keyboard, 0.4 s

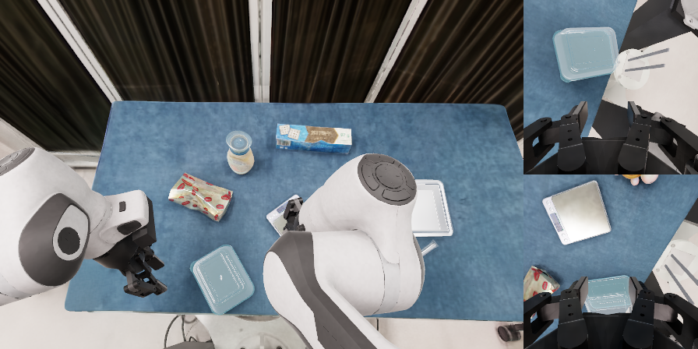R 57 658 126, -24 97 -4, 33 5 -94, 47. L -207 662 68, 33 89 -31, 31 -41 -85, 47. Camera 851, -1 92 39, 100 1 0

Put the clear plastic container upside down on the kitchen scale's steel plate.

R> a53 f55 s5 q8 j4 L> d15 f51 s22 k8 q9 l5
